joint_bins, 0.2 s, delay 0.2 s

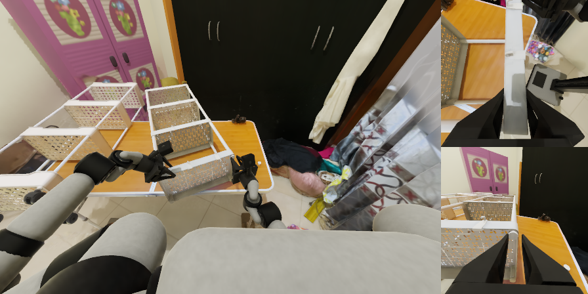R joints 33 16 -26 -126 -10 0 -1, 477 10 184, 92 40 1, 40 -92 0, 24. L joints 42 72 49 -139 32 31 -64, 401 256 188, 26 -59 -77, -91 -41 1, 35. Torso joints 677. Base. Camera 66 60 657, 71 2 -70, 2 -100 0

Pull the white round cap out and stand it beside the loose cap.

128 128 128 129 128 127 128 71 128 129 127 129 127 127 129 63 128 128 128 128
